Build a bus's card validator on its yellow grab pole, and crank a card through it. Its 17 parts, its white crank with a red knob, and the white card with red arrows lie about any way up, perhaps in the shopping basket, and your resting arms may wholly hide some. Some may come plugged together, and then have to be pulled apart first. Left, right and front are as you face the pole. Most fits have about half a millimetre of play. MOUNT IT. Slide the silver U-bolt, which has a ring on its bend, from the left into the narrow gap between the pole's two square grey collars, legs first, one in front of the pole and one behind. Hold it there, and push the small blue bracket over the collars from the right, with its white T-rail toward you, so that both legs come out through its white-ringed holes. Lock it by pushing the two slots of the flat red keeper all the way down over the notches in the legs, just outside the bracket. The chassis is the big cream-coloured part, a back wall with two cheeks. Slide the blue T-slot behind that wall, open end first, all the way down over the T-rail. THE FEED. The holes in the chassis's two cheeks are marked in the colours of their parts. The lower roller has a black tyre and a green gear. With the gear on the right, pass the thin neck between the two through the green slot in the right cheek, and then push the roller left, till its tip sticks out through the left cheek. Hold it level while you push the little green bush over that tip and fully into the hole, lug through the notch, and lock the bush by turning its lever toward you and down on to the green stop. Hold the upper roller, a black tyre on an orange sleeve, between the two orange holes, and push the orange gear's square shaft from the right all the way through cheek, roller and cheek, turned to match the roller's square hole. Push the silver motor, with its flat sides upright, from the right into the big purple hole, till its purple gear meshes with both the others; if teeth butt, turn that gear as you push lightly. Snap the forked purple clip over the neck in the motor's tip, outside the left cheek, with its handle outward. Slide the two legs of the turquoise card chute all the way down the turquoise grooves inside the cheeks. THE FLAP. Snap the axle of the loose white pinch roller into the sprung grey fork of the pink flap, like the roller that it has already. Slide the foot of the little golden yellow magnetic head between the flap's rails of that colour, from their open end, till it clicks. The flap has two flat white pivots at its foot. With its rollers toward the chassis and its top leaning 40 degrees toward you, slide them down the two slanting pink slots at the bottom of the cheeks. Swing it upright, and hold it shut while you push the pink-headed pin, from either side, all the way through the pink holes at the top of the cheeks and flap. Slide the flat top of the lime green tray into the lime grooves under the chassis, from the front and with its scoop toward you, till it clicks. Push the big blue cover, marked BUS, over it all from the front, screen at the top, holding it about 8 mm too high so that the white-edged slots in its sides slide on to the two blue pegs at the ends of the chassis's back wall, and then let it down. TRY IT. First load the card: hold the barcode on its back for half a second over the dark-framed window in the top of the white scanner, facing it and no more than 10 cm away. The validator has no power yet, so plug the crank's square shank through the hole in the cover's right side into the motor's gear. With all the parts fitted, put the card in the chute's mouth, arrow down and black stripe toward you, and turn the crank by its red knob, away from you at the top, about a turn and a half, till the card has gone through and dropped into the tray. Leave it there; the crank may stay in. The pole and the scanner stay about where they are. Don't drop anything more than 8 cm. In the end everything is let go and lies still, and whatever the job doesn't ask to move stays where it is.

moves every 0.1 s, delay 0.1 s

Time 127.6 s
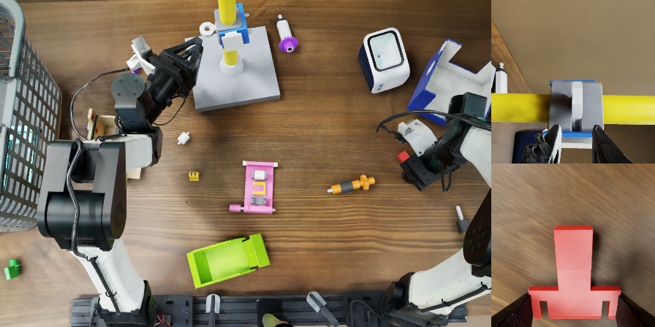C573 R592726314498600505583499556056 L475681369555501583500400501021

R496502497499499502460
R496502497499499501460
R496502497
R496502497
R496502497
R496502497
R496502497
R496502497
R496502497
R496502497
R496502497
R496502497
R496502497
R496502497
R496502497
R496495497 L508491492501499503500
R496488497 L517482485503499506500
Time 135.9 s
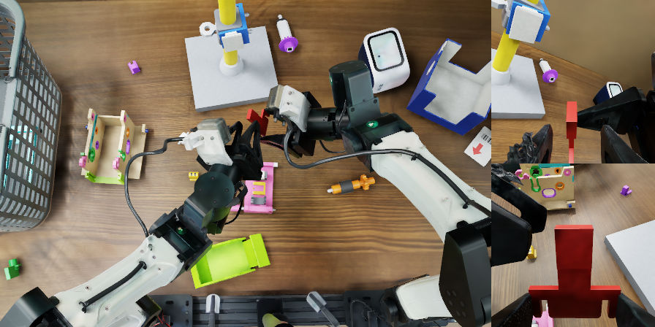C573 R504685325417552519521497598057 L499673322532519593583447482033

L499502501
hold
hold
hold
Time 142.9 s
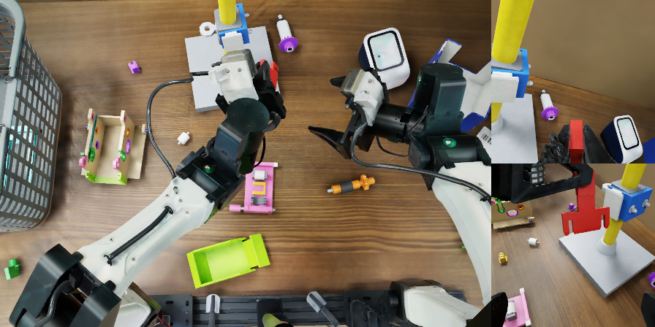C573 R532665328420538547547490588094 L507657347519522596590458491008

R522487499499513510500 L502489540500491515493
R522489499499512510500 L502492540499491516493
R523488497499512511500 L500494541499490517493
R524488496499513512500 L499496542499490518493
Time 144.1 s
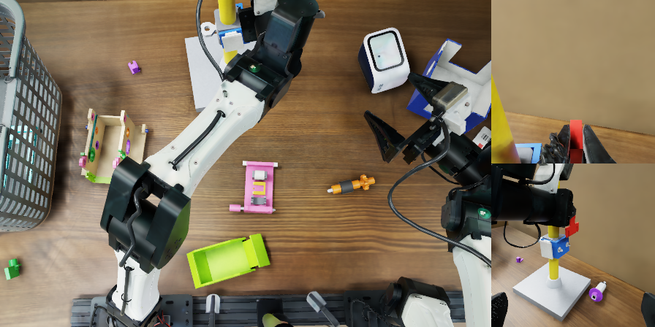C573 R554646323437504578577493563094 L505653380485525596598494517008

R508502498497504507500 L490517506498498507493
R505506501496502505500 L491515503498499505493
R503507502496501503500 L492518500497500504493
R502506503497501502500 L492523498496500504493
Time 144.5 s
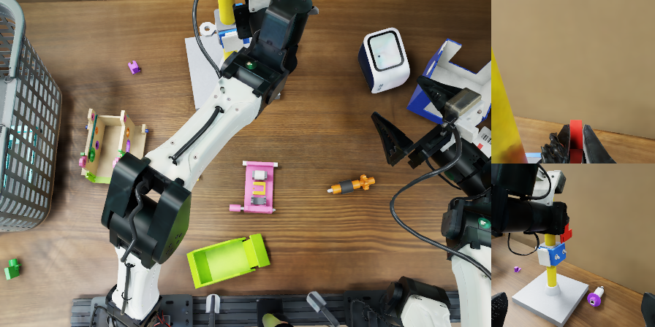C573 R556645322439501579579496561094 L503653382483523596598496518008

R502506503497501502500 L492524497496501504493
R502506503497501502500 L492520497497501504493
R503506503497501501500 L494516496497501504493
R502505503 L497510496497502503493
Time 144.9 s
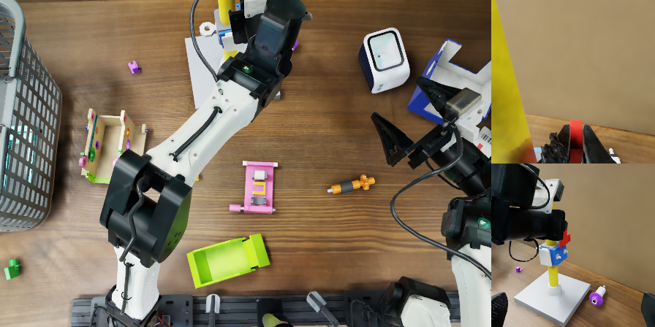C573 R556646322439501579579498561094 L500658382482524595598497520008

R502503502 L499507496498502503493
R501502501 L499506496498502502493
L498507496498502503493
L498507496497502503493
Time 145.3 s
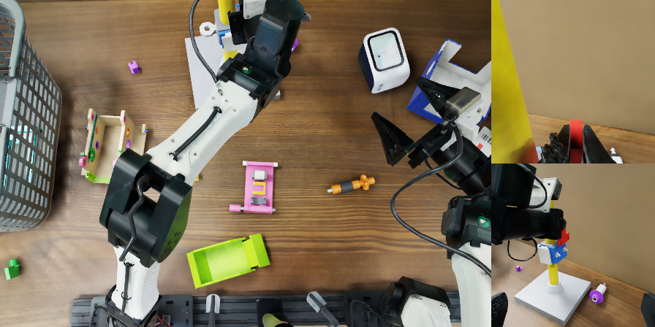C573 R556646322439502579579499561094 L500659382482524595598498519008

L499503497498502502493
L499497498
L499497497
L499496498
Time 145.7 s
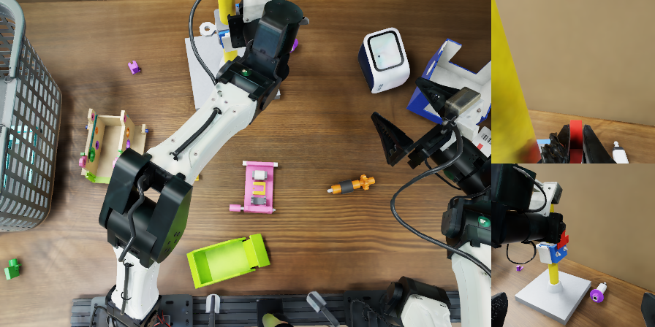C573 R556647322439502579579500561094 L500660381483526595598500518008

L499497499
hold
hold
hold
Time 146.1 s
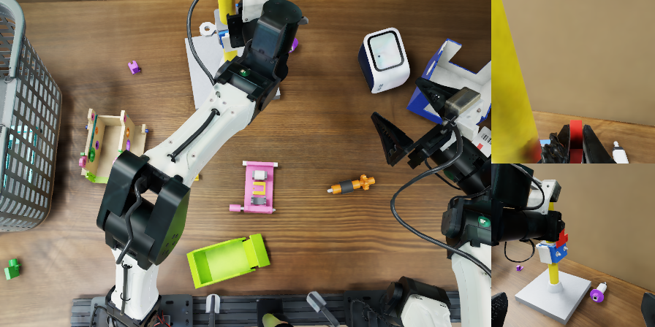C573 R556647322439502579579500561094 L500660381483526595598500518008

L498502499
L496504499
L495506498501499501493
L495505499
L497506499
L497506500
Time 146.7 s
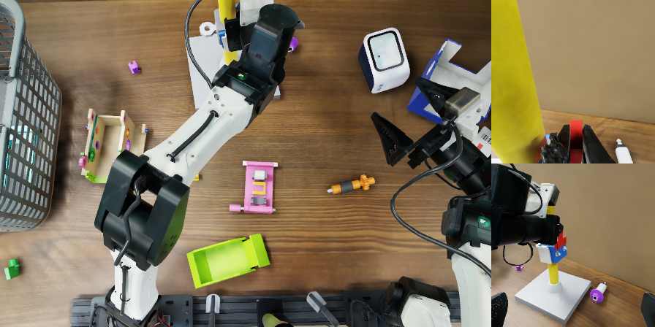C573 R556647322439502579579500561094 L499662380483525595598500517008

L497507500
L497505500
L497504501
L497503501
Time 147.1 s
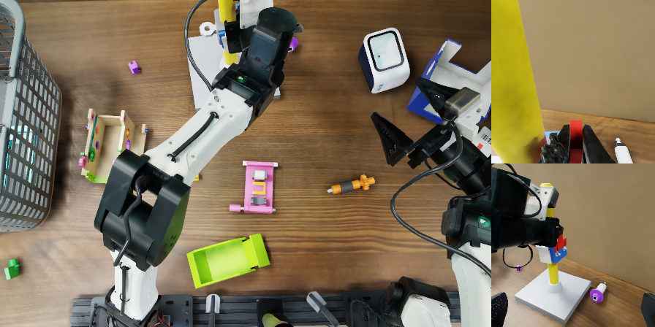C573 R556647322439502579579500561094 L499663380484525595599500517008

L497503501
L497503501
L496503501
L497503501
L497503501
L497503501
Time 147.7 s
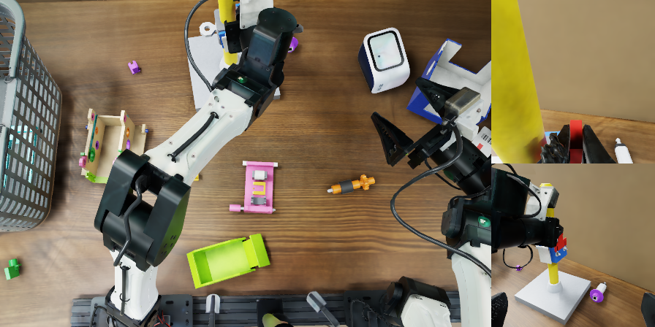C573 R556647322439502579579500561094 L499663380484524596599500517008

L497503501
L497503501
L497503500
L497503500
L495503501499498502493
L493502501499497502493
L490502501499496503493
L488502501499495503493
L487502501499495503493
L487503501499494503493
L488504501499495503493
L490505501499496503493
L493506501499496503493
L495506500499497502493
L497507500499498502493
L498508500
L499509500
L500510500499499501493
L500511500
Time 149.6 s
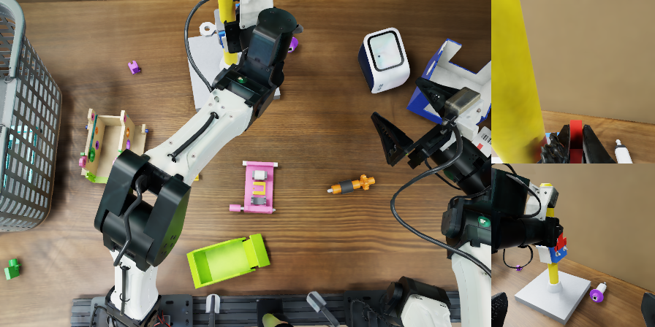C573 R556647322439502579579500561094 L499662380483524596598500517007

L501512500
L501513500
L502514500
L502514500
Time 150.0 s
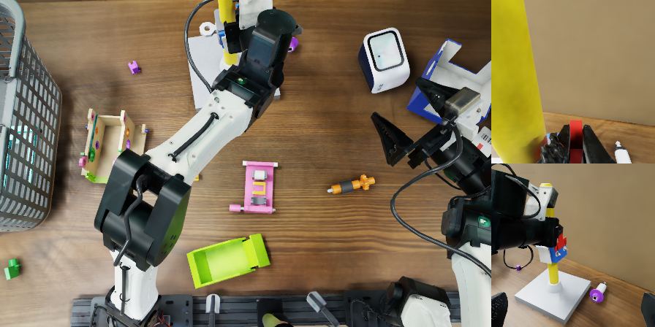C573 R556647322439502579579500561094 L499662380483523596598499518007

L502514500
L502514500
L502514500
L502514500498500502493
L502512500
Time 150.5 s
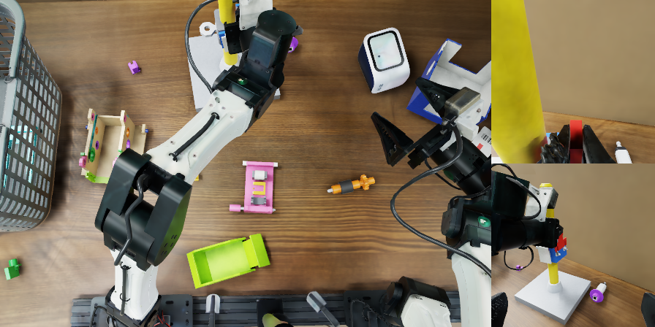C573 R556647322439502579579500561094 L499664380482523596598500518007

L502506500
L501503500
L502503500
L502503500
L501503500
L502503500
L501503500
L501503500
L502502500
L501502500
L501502500
L501502500
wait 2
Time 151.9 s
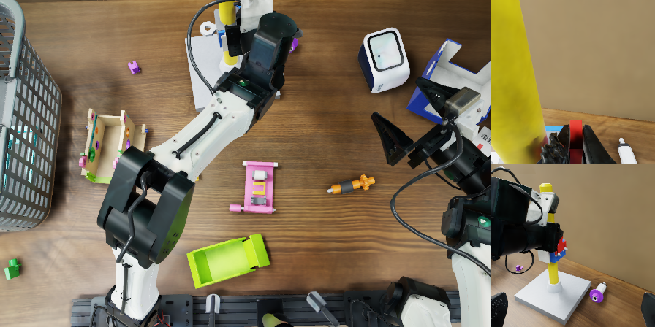C573 R556646322439502579579499561094 L499666380482524595598501518007

hold
hold
L501497500
L500493500
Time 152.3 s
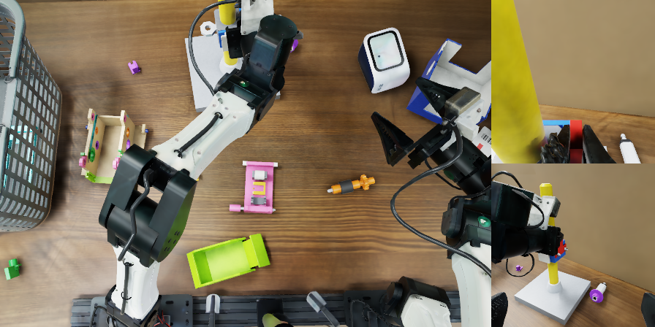C573 R556646322439502579579499561094 L499668380482525595598502518008

L500492500
L500492500
L501495500
L501499500
L501501500
L502503500
L502506500
L502507500
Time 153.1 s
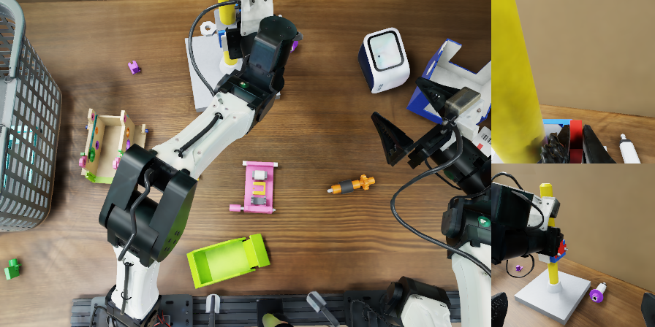C573 R556646322439502579579499561094 L499668380482524595598501518008

L503507500
L503505500
L503505500
L503505500
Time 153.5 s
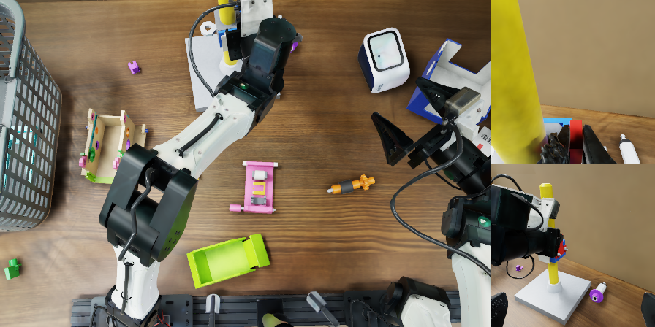C573 R556646322439502579579499561094 L499669380482524595598501518008

L503505500
L502505500
L501505500
L501505500
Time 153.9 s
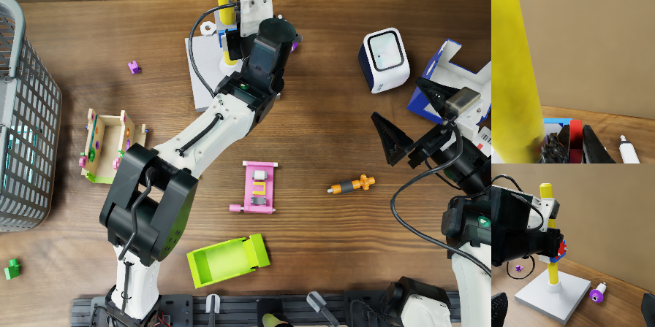C573 R556646322439502579579499561094 L499669380482523596598501518008

L501505500
L501505500
L501505500
L501505501
L501504501
L501504500
L501504500
L501504500
L500501500
L500498500500500500493
L500498500500500500514
L500498500500500500514
L500497500500500500511
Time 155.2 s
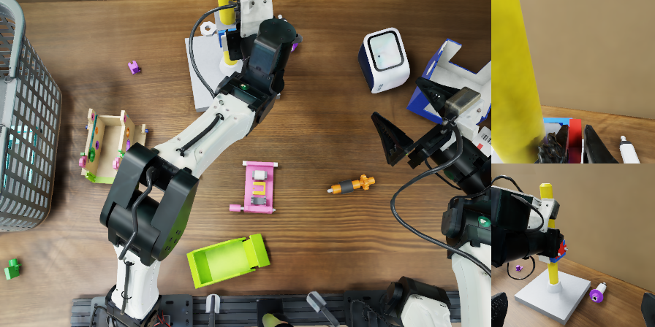C573 R556646322439502579579499561094 L499671380481524595598502519020

L499490500
L500490499
L500490499
L501489494
L501488489
L500488485
L501487483
